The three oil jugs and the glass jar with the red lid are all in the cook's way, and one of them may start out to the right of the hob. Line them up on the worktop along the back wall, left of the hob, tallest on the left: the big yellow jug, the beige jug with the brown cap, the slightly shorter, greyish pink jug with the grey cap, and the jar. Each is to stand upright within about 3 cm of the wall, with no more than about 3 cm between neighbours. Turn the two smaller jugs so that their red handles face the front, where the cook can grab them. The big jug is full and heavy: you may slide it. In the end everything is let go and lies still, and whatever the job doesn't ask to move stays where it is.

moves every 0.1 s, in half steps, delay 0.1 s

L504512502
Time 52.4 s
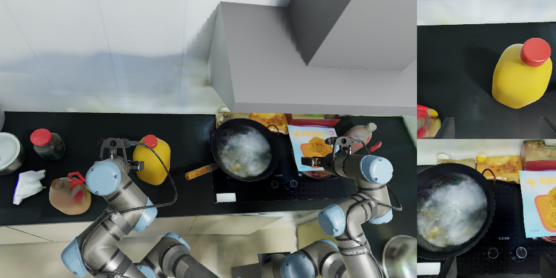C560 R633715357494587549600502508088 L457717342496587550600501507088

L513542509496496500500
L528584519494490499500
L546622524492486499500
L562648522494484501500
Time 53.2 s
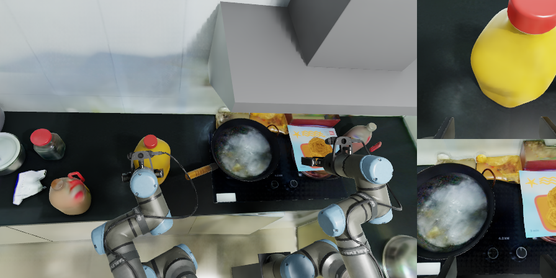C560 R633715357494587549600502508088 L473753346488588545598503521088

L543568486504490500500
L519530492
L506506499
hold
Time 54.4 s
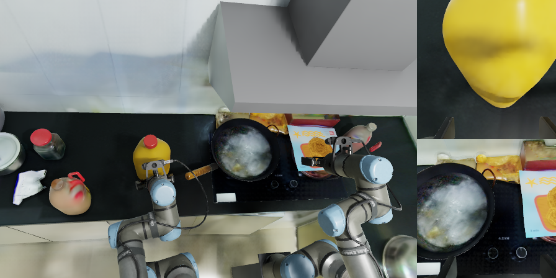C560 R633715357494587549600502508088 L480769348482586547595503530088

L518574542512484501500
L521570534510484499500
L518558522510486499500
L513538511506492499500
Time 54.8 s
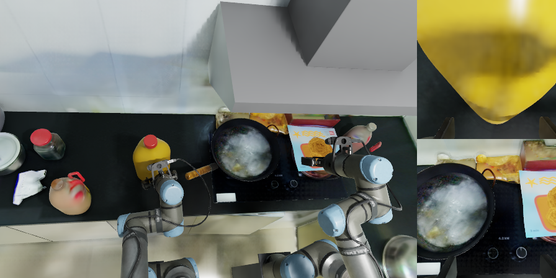C560 R633715357494587549600502508088 L484782356476583551591501541088

L508518505
L502504500
hold
hold
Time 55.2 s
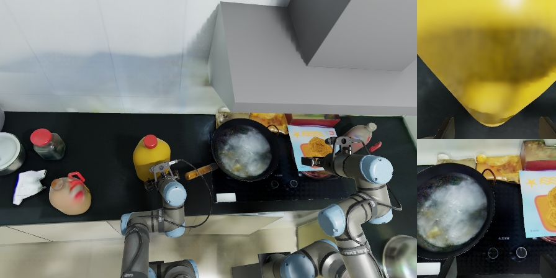C560 R633715357494587549600502508088 L484785356476582552591500542088

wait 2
L498500504
L497500508
L495498510
L495496512
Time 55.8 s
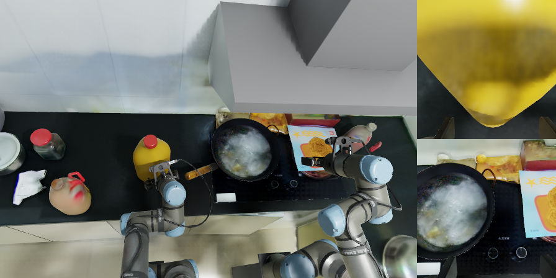C560 R633715357494587549600502508088 L484785357476582552591500542088

L495496512
L495498512
L495498512
L495498512
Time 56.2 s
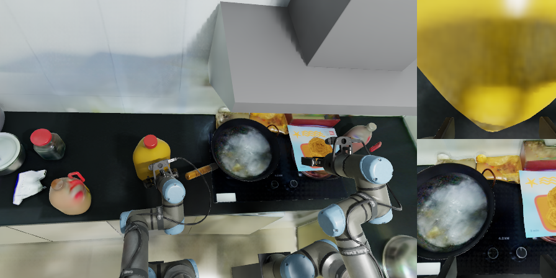C560 R633715357494587549600502508088 L483784358476582552591500542088

L495496512
L495496512
L495496510
L495498510500498500500
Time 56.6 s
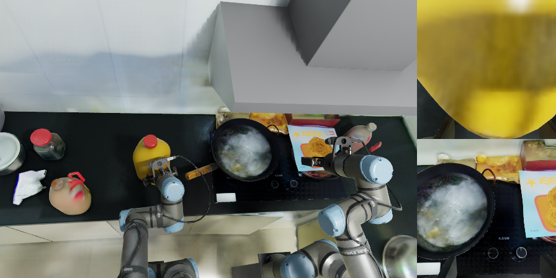C560 R633715357494587549600502508088 L482784360476582552591500542088

L495498510
L495496512502496500500
L495496514
L495496516502496500500
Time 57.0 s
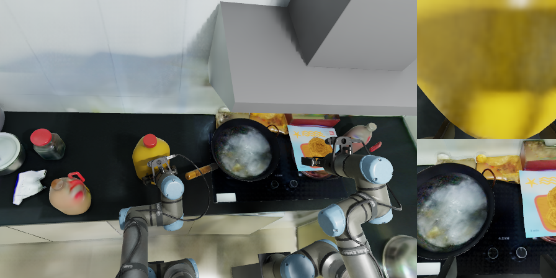C560 R633715357494587549600502508088 L482784362475582552590500543088

L494494518
L494494518500496500500
L492494519500496502500
L492494521500494502500
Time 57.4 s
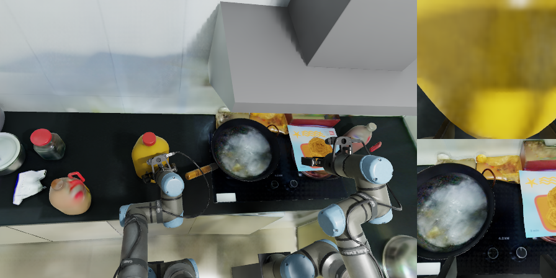C560 R633715357494587549600502508088 L481784364475582551589500545088

L490494523502494500500
L490492525502494500500
L489492529502494500500
L487490531500494500500
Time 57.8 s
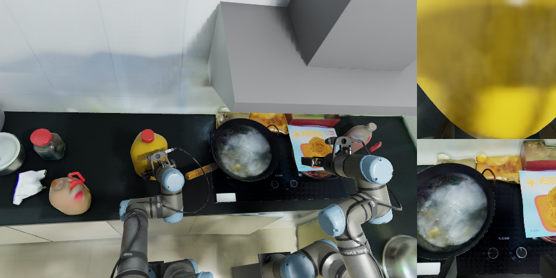C560 R633715357494587549600502508088 L480783368473582550588500548088

L487492531500492500500
L487492531500492500500
L487492531502492500500
L487492531502494500500
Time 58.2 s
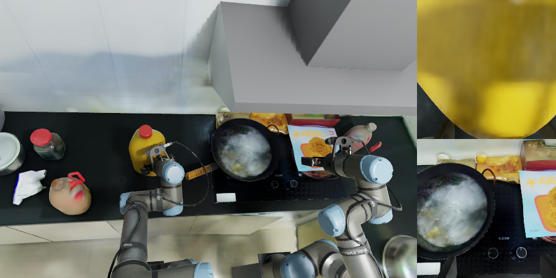C560 R633715357494587549600502508088 L477782373470582549586500552088

L485492533502492500500
L483492533502492500500
L483492531500492500500
L485492529500492500500
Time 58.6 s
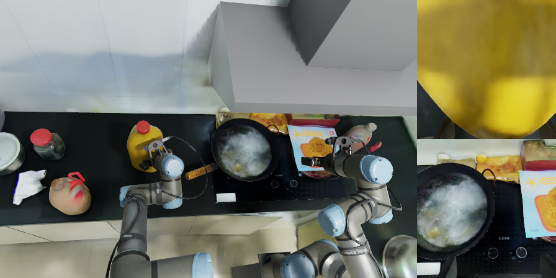C560 R633715357494587549600502508088 L475781378468582548583500555088

L483492531500492502500
L483492531502492502500
L483494531502492500500
L485494529502492500500
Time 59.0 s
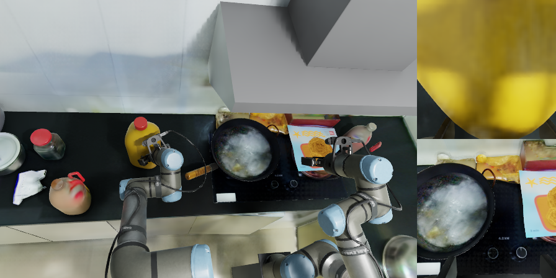C560 R633715357494587549600502508088 L472780384466582546580500559088

L483494529500492500500
L481494530500492500500
L483494531500492500500
L481494530502492500500
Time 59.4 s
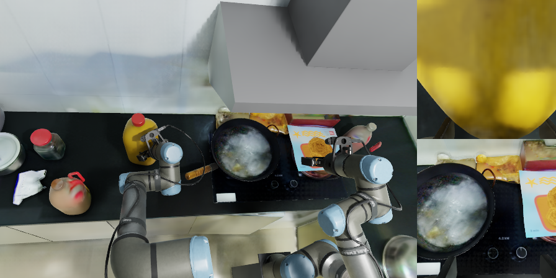C560 R633715357494587549600502508088 L470780388464582544578500563088

L481494528500492500500
L481494526500492500500
L479494528500492500500
L479496528502492502500
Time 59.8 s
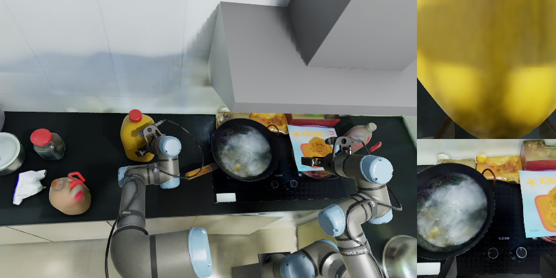C560 R633715357494587549600502508088 L467779393462582542575500567088

L479496528502492500500
L479496526502492500500
L479494526500492500500
L477494528500492502500
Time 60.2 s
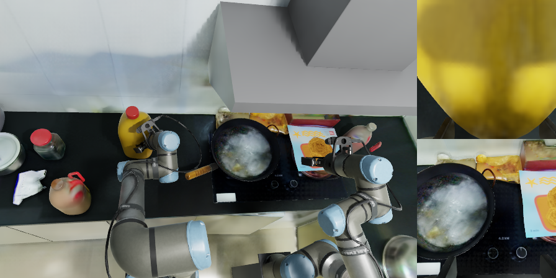C560 R633715357494587549600502508088 L464779397460582541572500569088

L478494526500490502500
L477494528502490500500
L478494526500492500500
L476496526500492500500
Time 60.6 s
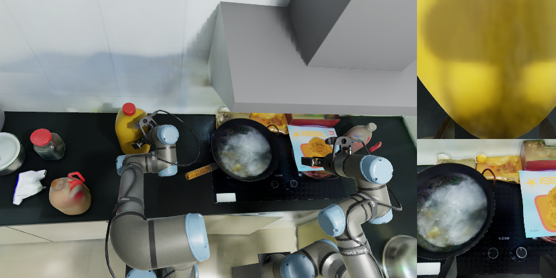C560 R633715357494587549600502508088 L461778402458582539568500573088

L476496526500492500500
L476496524502490500500
L476494524500492500500
L476494524500492500500
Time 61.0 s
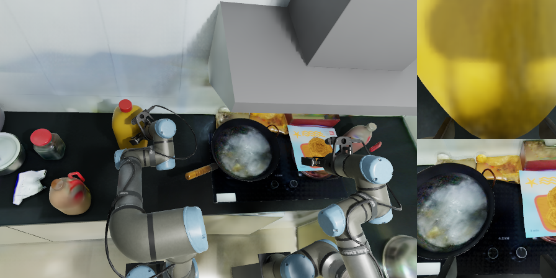C560 R633715357494587549600502508088 L457778406456582537565500576088

L474494526500492500500
L476496524502492502500
L474496524502492502500
L474496524500492502500
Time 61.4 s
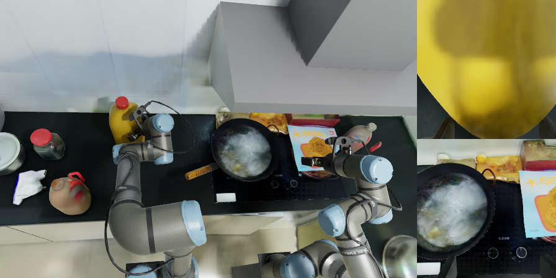C560 R633715357494587549600502508088 L453777410454582535561500579088

L474496524500490500500
L474496524500490500500
L474496522502492500500
L472494522500492500500
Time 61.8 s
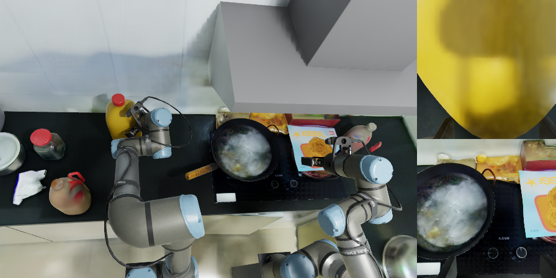C560 R633715357494587549600502508088 L449776414453582533557500582088

L472494522500492500500
L472494522500492500500
L472496522502492502500
L472496522500492502500
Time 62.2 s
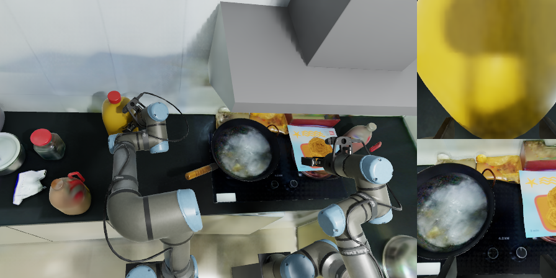C560 R633715357494587549600502508088 L445776418452582531554500584088

L472496522500492500500
L470496519500492500500
L470496519502492500500
L472496520502492500500
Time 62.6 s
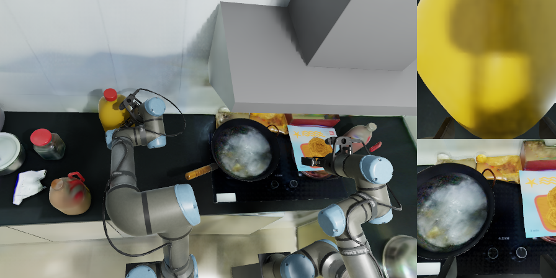C560 R633715357494587549600502508088 L441775421450582528550500587088

L470496519500492500500
L470496519500492500500
L470496519500492502500
L472496516500494502500
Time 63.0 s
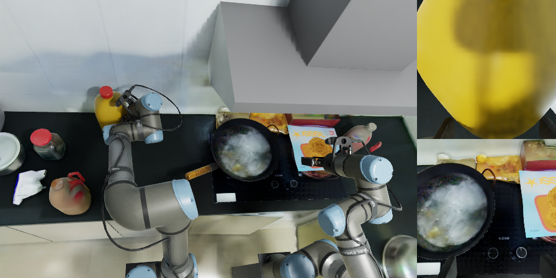C560 R633715357494587549600502508088 L436775425449582526546500589088

L477496514500494500500
L479496510
L483498508
L487498505
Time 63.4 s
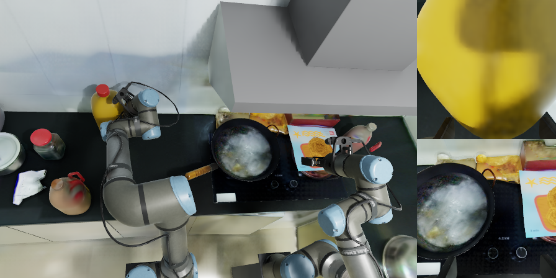C560 R633715357494587549600502508088 L433774427449582525543500590088

L489498505500498502500
L491498505
L491498505
L494500503
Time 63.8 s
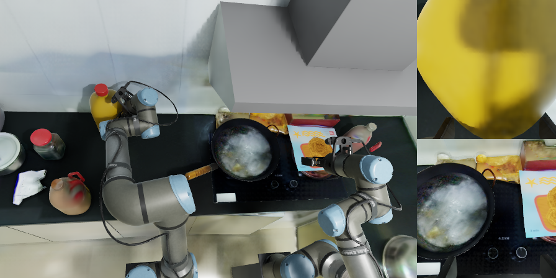C560 R633715357494587549600502508088 L431774427448582524543500590088

L496500502
L504500496
L513500493
L519500490
L521496494
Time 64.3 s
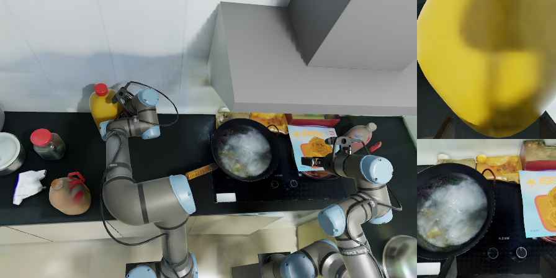C560 R633715357494587549600502508088 L432774427448582524542501591088

L517496494
L514498495
L517490492
L519480492
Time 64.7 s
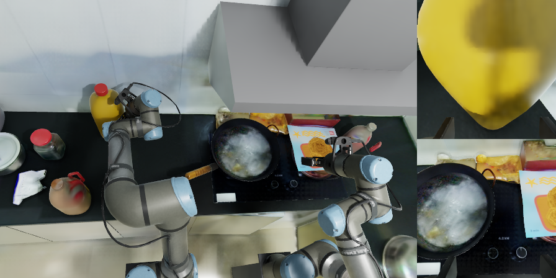C560 R633715357494587549600502508088 L435774426448582524542501591088

L523472490
L523474490
L517480494
L508488497
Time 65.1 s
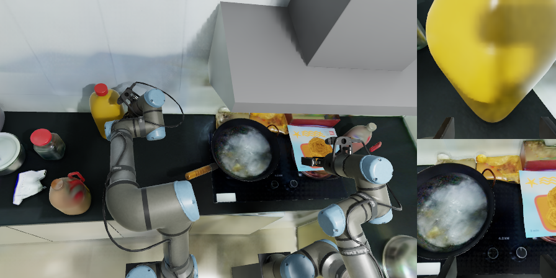C560 R633715357494587549600502508088 L439770424448582524543501591088

L502496498
hold
hold
hold
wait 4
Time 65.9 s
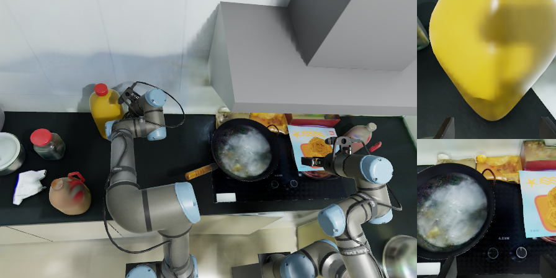C560 R633715357494587549600502508088 L439769424448582524542500591088

L472470473500490500500
L418404406500472500500
L374348340500458500500
L388358339500460500500
L442426410500478500500
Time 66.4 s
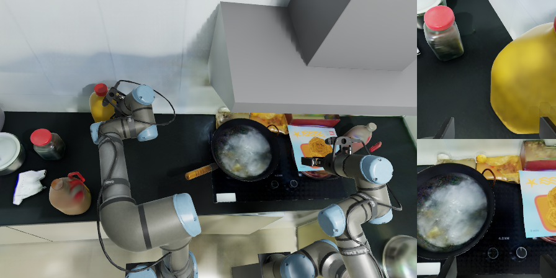C560 R633715357494587549600502508088 L425752406444582515527500596088

L484482472500494498500
hold
hold
hold
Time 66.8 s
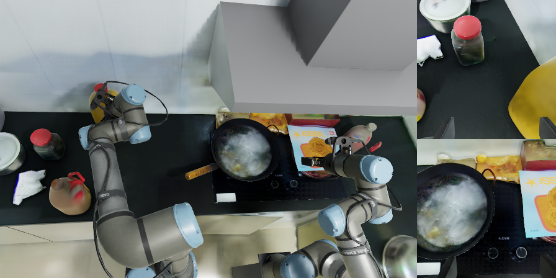C560 R633715357494587549600502508088 L421746399444582512521500598088

hold
L463518509500494500500
L373568522500482500500
L261632524500468500500
L308610512500474500500
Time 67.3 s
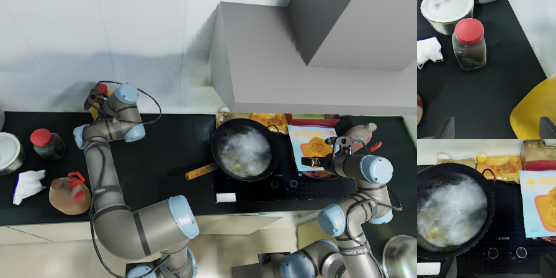C560 R633715357494587549600502508088 L408753401443582509515500599088

L286630490500472500500
L290636471500472500500
L312620471498476500500
L394576474498486500500
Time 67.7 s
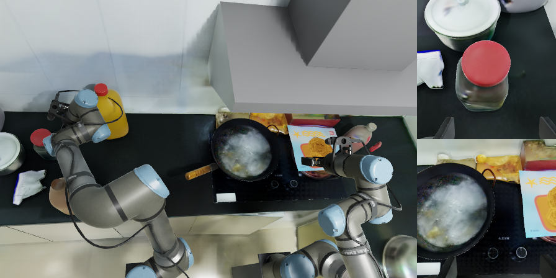C560 R633715357494587549600502508088 L368777399443582498496500600088

L465526491
L471522491
hold
hold
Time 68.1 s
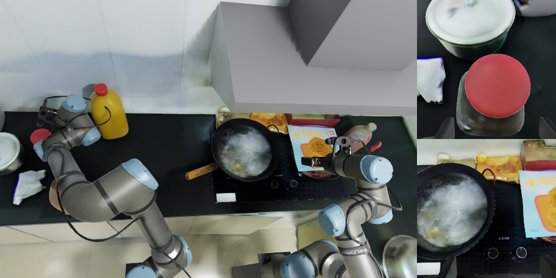C560 R633715357494587549600502508088 L359783396443582495492500600088

hold
L474514502
L424542501
L400556499
L432540496
L478514498
